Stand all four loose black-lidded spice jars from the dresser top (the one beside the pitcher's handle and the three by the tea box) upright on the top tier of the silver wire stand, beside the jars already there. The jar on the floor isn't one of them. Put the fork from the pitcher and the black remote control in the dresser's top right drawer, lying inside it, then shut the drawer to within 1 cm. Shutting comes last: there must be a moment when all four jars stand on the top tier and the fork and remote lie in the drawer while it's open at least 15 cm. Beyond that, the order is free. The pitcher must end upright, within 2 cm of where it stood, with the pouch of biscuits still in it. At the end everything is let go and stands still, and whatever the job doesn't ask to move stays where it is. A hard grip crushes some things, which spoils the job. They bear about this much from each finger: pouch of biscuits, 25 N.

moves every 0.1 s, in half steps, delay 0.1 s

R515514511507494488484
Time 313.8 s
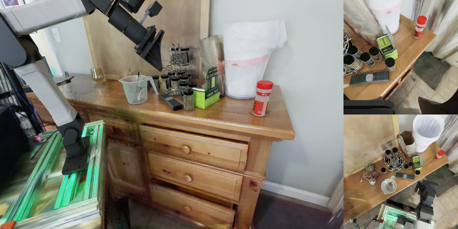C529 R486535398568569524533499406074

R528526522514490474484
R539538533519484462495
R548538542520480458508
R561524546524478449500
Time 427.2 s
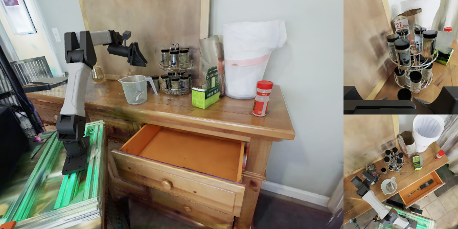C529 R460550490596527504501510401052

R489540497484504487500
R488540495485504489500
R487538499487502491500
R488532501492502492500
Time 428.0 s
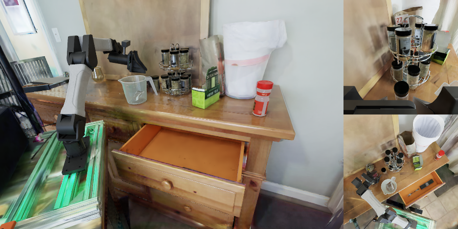C529 R459558490597523500500503400052

R489524499490502494500
R491516498493500496500
R492504500495500495500
R494496500
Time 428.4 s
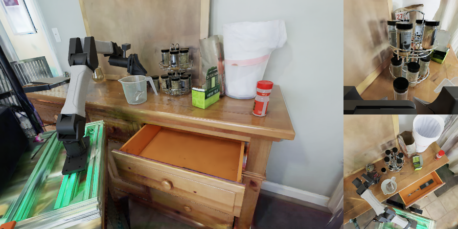C529 R458562490597523499499499400052

R494496500
R494496500
R494498500
R496500499
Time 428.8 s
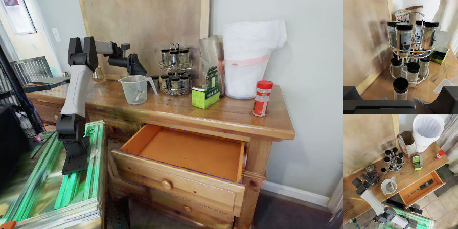C529 R458561490598521499499499400052

hold
hold
hold
hold
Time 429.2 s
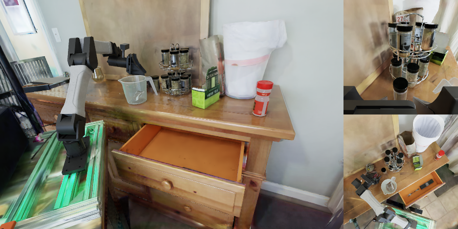C529 R457561489598520499499498400052

hold
hold
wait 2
R523508500502504501507
R546518501502508501507
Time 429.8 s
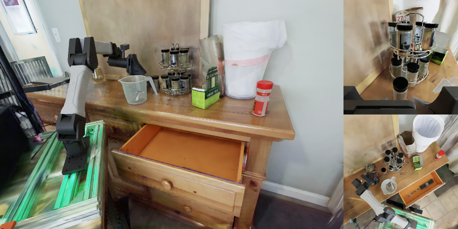C529 R457561489598520499499498400054

R556526502502508501505
R564526500502508501500
R548518500
R534516504
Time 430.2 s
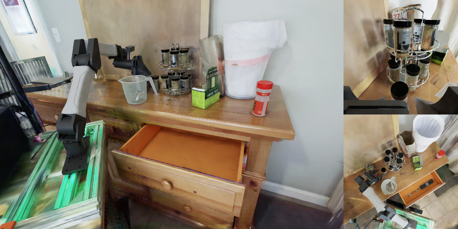C529 R467565488598520493493498400060

R524514506
R522510507
R514500507503496503500
R516492506505496505500
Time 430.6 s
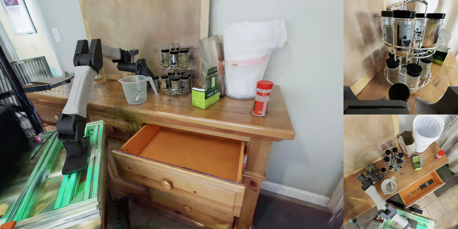C529 R469569489598519493493496400060

R519492503505496505500
R521496501505496505500
R520496499505496505500
R519488501507496504500
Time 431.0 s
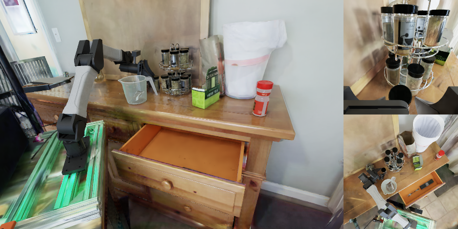C529 R472571489598519492493495400060

R514480505509496502500
R507476504509496502500
R503476503507494502500
R502474501507496504500
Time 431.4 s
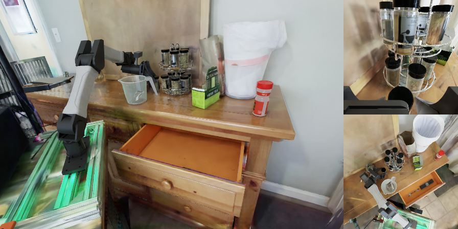C529 R474572489598519492493496400060

R502474500507496504500
R502470500507496504500
R502470500507496502500
R501476498
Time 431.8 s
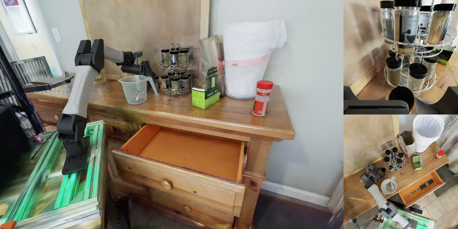C529 R474570489598521494495497400060

R500490500
R500506502
R500516500
R500516500
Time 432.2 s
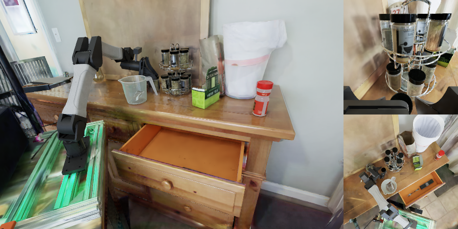C529 R474567489598521496495500400060

R500512500
R500510500
R500508500
R500508500
R500508500
R500508500
R500508500
R500508500498502500460
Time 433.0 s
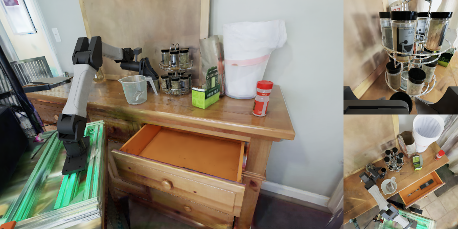C529 R474568489598521496496499400060

R500508500498502500460
R500506500498500500460
R500506500498500500460
R500506500498500500460
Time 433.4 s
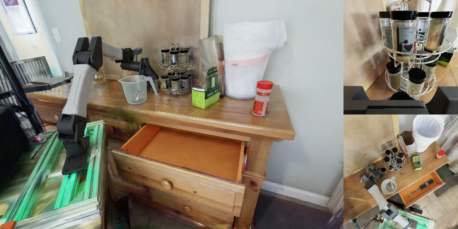C529 R474568489598521495495500400041

R500506500498500500460
R500506500
R500506500
R500506500
R500506500
R498478499494498501490
R493450496492498502490
R484414496496494499490
R476380496501490496490
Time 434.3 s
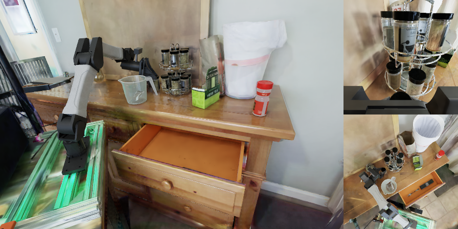C529 R474567489597522495495496400041

R464348488508482492490
R468356487512486491490
R458326482522482488490
R469356491524486490490
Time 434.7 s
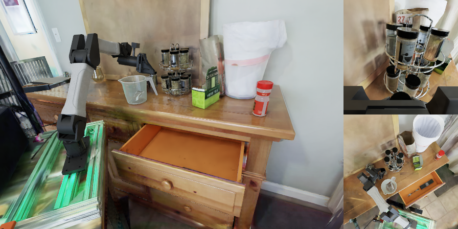C529 R470555488598521500502491400041

R466354482520480489490
R463344476519474487490
R474328461518462481490
R482344471522470482490
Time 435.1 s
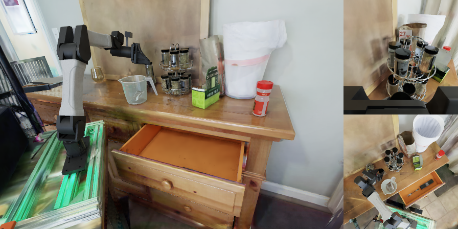C529 R466545485598518509511491401041

R497328464527466477490
R513334455527464477490
R526346432521460476490
R525370442519472479490
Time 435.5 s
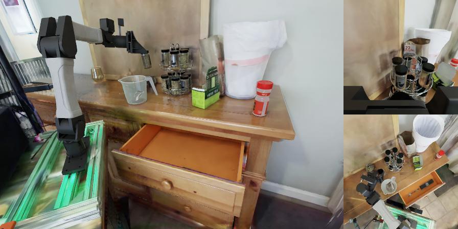C529 R465529480596512527528493404041

R540390455522478482490
R545420472519480485490
R536450480514480488490
R535464483510486491490
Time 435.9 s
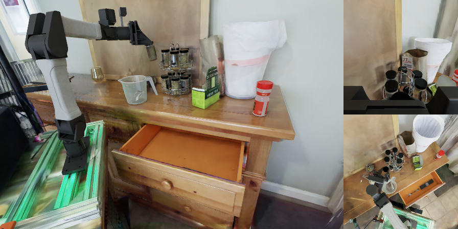C529 R476521473593507536536495407041

R527460485515488492490
R520450491516490492490
R518454491516492492490
R516458492515494492490
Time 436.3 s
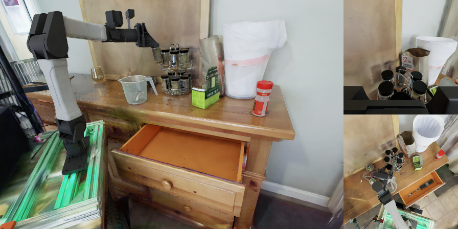C529 R481523472592508539539495408041

R513462493515496492490
R511464495514496490490
R511468495512496491490
R511472495511496493490
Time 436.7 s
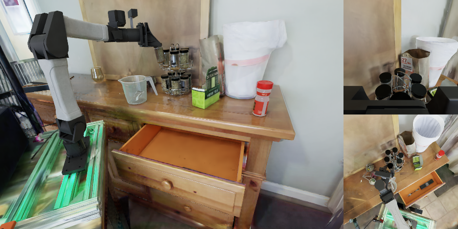C529 R484523472591507540541496409041

R513472495511498493490
R507468494511498493490
R502464493513498493490
R499464494511498493490
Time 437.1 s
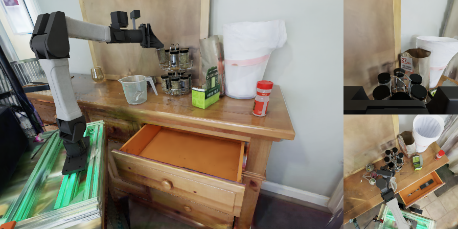C529 R486524472591507541541496409041

R499464494511498493490
R496464493511500493490
R496464493511500493490
R498464492511500493490
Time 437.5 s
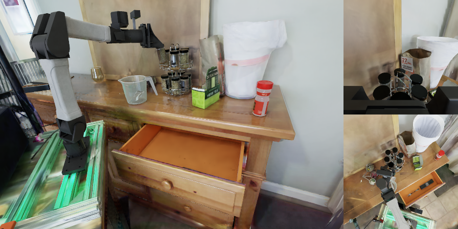C529 R486524472591507541542496409041

R498468492509500494490
R496474491507500494490
R496478491505500497490
R496482491
